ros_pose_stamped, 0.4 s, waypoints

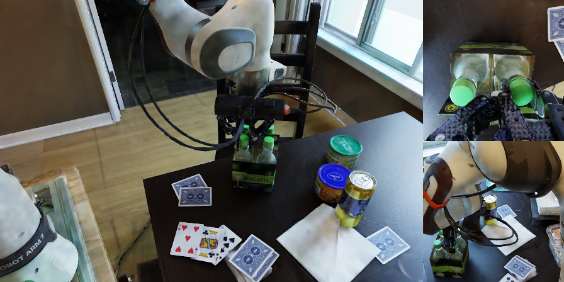R 503 35 147, 0 1 -100, -77 63 1, 25. Camera 162 -404 625, 37 66 -65, 85 -52 -4
pose: {position: {x: 0.5027, y: 0.0353, z: 0.1471}, orientation: {x: 0.428, y: -0.904, z: -0.003, w: 0.001}}
gripper: {position: 0.0254}

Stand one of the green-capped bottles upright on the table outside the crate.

pose: {position: {x: 0.4959, y: 0.0321, z: 0.1684}, orientation: {x: 0.428, y: -0.904, z: -0.006, w: 0.013}}
gripper: {position: 0.0000}
